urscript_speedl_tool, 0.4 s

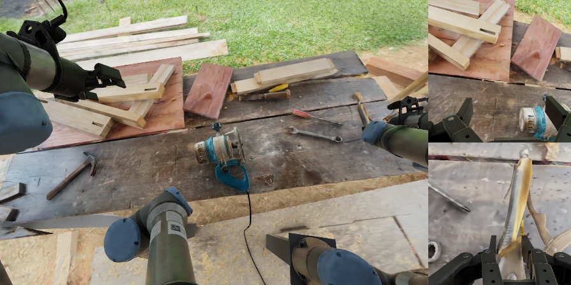R 611 737 377, -11 89 43, 98 2 19, 33. L -324 364 337, 10 88 47, 95 -22 22, 88. Camera 784, -8 91 41, 100 9 0

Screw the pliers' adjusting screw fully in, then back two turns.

speedl(in_tool([0.117, -0.078, -0.180, 0.46, 0.13, -0.67]), a=5) # right
rq_move(255) # right
speedl(in_tool([-0.017, 0.036, 0.015, -0.09, -0.07, -1.30]), a=5) # left
rq_move(0) # left
